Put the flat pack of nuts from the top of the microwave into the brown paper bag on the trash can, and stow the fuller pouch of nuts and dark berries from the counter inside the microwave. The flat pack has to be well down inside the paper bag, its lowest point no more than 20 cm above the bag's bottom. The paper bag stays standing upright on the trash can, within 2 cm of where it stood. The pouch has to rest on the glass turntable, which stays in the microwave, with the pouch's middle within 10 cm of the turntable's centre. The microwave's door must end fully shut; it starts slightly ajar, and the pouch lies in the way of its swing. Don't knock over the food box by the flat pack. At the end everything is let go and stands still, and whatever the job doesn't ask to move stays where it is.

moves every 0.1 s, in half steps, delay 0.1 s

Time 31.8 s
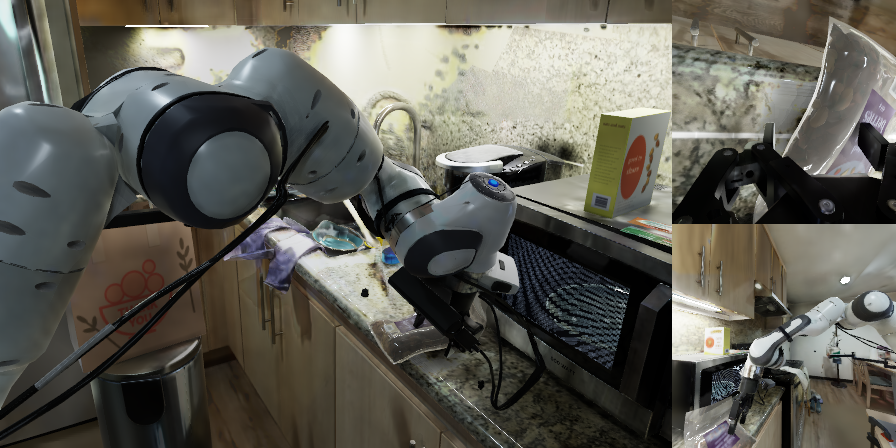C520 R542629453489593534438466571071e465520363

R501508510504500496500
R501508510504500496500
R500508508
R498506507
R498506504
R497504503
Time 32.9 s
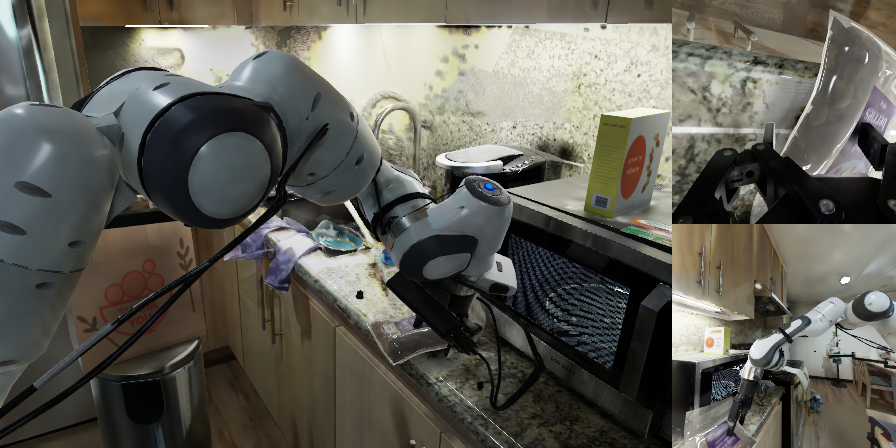C520 R542630454491593536438466570071e465520364

R488504514499506501500
R479506528496512504500
R461508550493524507500
R451510568490534510500
R445510579490542512500
R445506581487548512500
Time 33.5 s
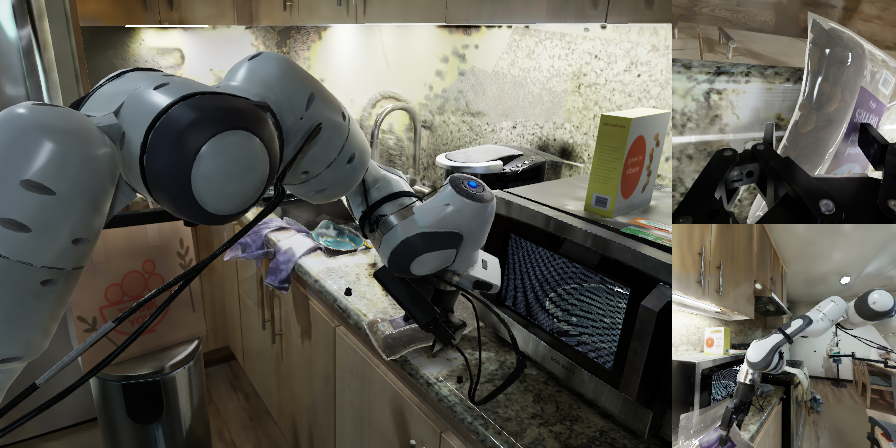C520 R535631463491593536448465578071e463521367

R449506580488552514500
R456504582488556514500
R463504584490558512500
R467504588491560514500
R471504590491562514500
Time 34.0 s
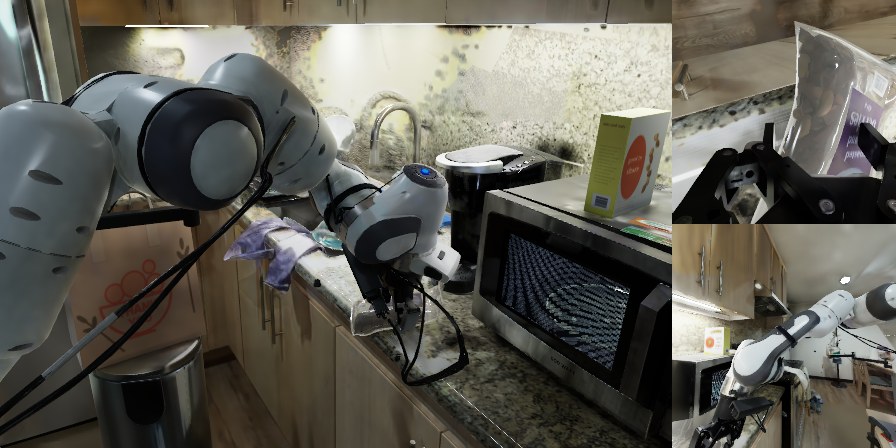C520 R524631478493593535479464591071e457522375

R475504594492564515500
R478504597494564514500
R482504601497566514500
R485504604498566513500
R486504606499568514500
